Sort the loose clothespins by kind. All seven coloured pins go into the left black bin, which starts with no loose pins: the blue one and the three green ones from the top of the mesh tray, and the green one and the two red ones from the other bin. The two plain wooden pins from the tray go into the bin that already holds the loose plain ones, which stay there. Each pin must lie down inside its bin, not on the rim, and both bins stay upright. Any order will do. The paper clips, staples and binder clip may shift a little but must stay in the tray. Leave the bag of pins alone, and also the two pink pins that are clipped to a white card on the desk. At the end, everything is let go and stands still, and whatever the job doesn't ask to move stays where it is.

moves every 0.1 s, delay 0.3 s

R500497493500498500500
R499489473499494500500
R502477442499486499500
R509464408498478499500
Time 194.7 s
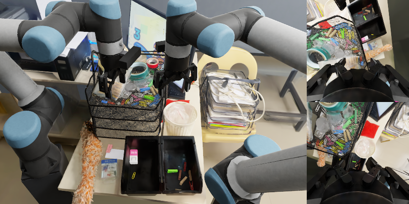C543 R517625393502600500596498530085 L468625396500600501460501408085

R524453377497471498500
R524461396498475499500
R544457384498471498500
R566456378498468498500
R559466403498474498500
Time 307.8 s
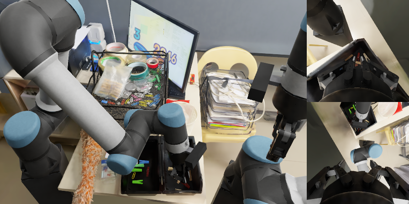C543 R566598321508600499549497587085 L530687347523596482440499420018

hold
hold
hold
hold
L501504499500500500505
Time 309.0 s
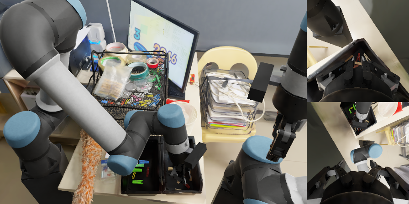C543 R566598321508600499549497587085 L530688347524595481439500421023

L500510499
L500507499
L499505499
L499504500
L499504500
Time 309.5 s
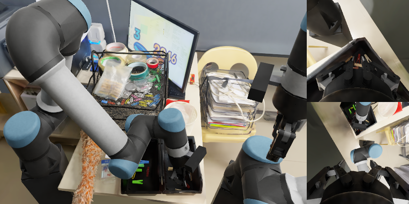C543 R566598321508600499549497587085 L531692347524595482439500421023

L499503500
L500503500
hold
L500501500500500500477
L500500500500500500477
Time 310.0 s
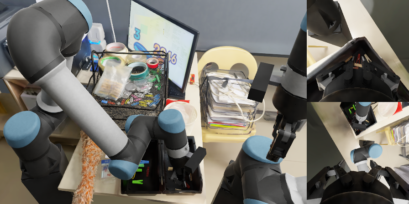C543 R566598321508600499549497587085 L531693347524596482439500421023

L501499500499500500477
hold
L500499500499500500491
L500499500500500500491
L500499500500500500491
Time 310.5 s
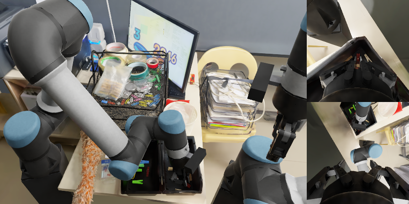C543 R566598321508600499549497587085 L531693347524596482439500421009

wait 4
L500493500
L499487501
L499481501
L498478502
L498480502
L499485502
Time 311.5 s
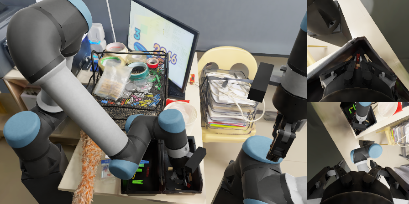C543 R566598321508600499549497587085 L530692347523596482439500421009

L499490501
L500494501
L500497500
hold
hold
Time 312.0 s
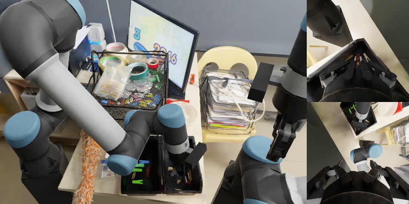C543 R566598321508600499549497587085 L530687347523596482439500421009

hold
L497493501499498500491
L489478502497493500491
L475457504493486501491
L459436507490479502491
L444422510486472503491
L432417513484468504491
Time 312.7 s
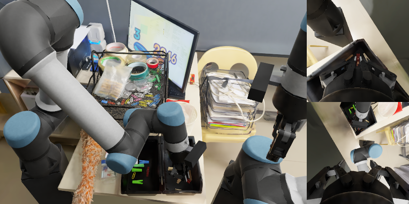C543 R566598321508600499549497587085 L529684347524595482441499419009

L427421514484468505491
L430434514485471505491
L443451511488477504491
L461470508492485503491
L476484504495491502491
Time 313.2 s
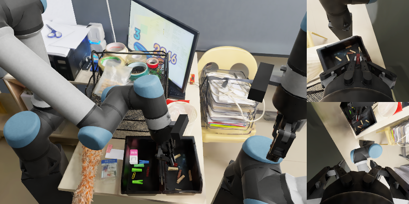C543 R566598321508600499549497587085 L513662350528593476465486407009

L487493502497495501491
L493498500
L496501500
L497502499
L498502499
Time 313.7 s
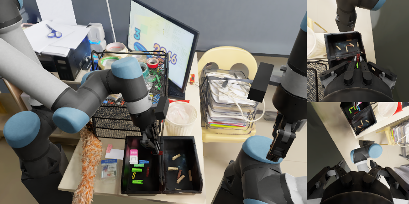C543 R566598321508600499549497587085 L502652353530592473481478404009

L499502499
hold
hold
hold
hold
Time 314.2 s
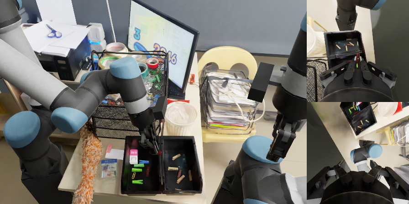C543 R566598321508600499549497587085 L501652353529592472482477404009

L494525493501499507491
L475579479502494520491
L451628470504489532491
L453616474504489529491
L448609479506489528491
L461573488505493519491
L474546494503495512491
L485525497502497507491
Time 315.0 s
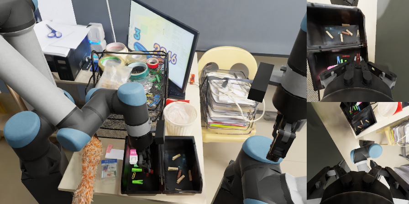C543 R566598321508600499549497587085 L494675347512596476493476403009

L493512499501499504491
L497506500
L498503500
hold
hold
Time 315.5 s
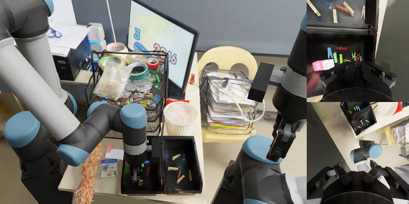C543 R566598321508600499549497587085 L486689344501598479501479402009

hold
hold
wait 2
L501497500500500499514
L501496500500500499510
L501496500500500499510
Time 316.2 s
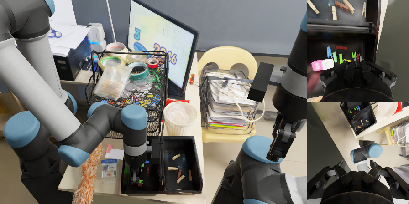C543 R566598321508600499549497587085 L485690344499598479501479402009

L501497500500500499510
L501498500
hold
hold
hold
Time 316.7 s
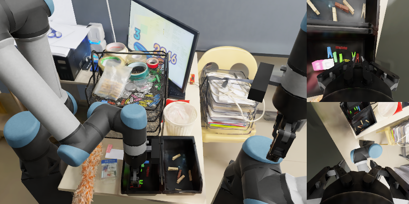C543 R566598321508600499549497587085 L485689344500598479501479402020

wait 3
L503494502500498500500
L510477509500495499500
L519452520500491497500
L526423534499486495500
L528395549499481494500
L521411542499484495500
L513397552500482494500
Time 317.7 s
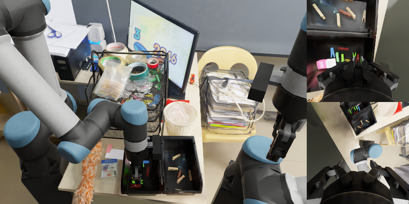C543 R566598321508600499549497587085 L488684346502598479504479402019

L502389559500481494500
L498411548500485495500
L489407552500484495500
L483415549500485495500
L482429541500488496500
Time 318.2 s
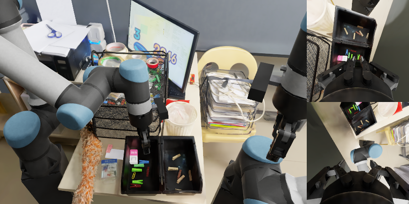C543 R566598321508600499549497587085 L494654360512597480520478405019

L485449530500491497500
L489469519500495498500
L493484510500497499500
L496492505
L498497503
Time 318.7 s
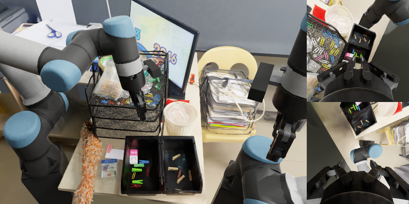C543 R566598321508600499549497587085 L490631373520596482532476408019

L499498502
hold
hold
hold
hold
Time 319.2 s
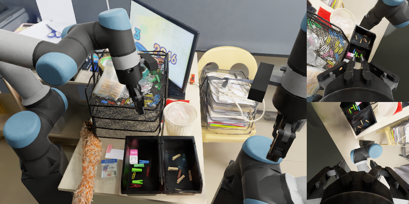C543 R566598321508600499549497587085 L489628375521596482533476409019

hold
L506500510502498502500
L519498538507491505500
L534496579513482510500
L544495622518474515500
L536497608516478514500
L532499628517475517500
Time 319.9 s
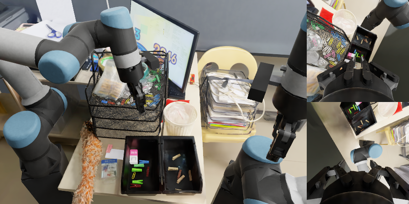C543 R566598321508600499549497587085 L491628378520597485536479409019

L522502630516477517500
L515502603512482514500
L509503587509485512500
L504503556505491508500
L502503534503495505500
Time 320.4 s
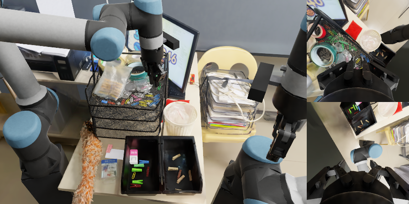C543 R566598321508600499549497587085 L501626413506600505559501419019

L501502518502497502500
L500502508
L500502504
L500502501
L501502501
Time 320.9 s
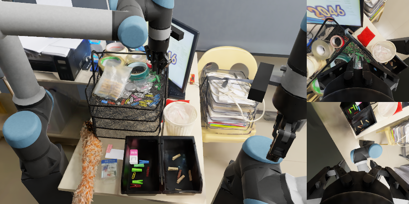C543 R566598321508600499549497587085 L503627430497599512566511426019

L500501500
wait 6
L500503500500500500491
L500505500500500500491
L500507500500500500491
L500508500
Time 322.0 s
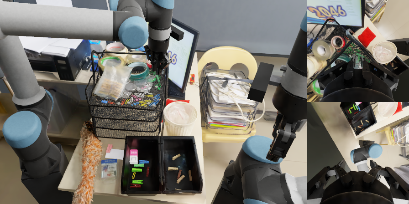C543 R566598321508600499549497587085 L503627431497599512567511427019

L500509500
L501508500
L501508501
L501507501
L500507501
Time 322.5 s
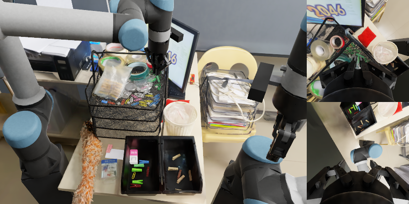C543 R566598321508600499549497587085 L503629431497599512567511427010

L500506501
L500506501
L500506501
L500505501
L500505500
